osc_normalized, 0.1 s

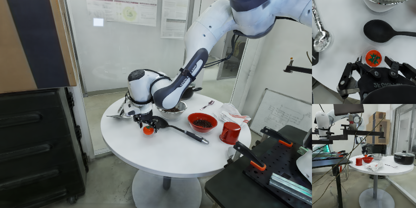R 596 212 26, 16 -26 -95, -88 -48 -1, 81. Camera 33 550 506, 74 -50 -45, -55 -83 3

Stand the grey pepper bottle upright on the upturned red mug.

[-0.001, -0.001, 0.003, 0.000, 0.000, 0.000, -0.99]
